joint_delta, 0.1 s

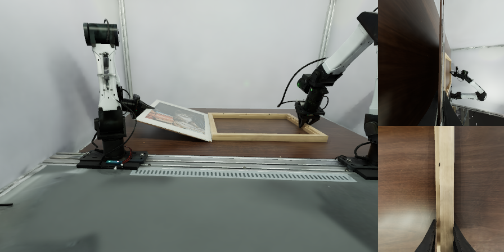R joints 11 99 53 -24 4 9, 350 -344 18, 34 -1 -94, 2 -100 2, 26. L joints 21 105 42 7 73 -28, 362 366 83, 50 -83 -25, 0 -28 96, 8. Camera -560 130 303, 95 6 -31, 6 -100 0

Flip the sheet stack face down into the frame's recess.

R500500500500500500485 L498507495491508505492
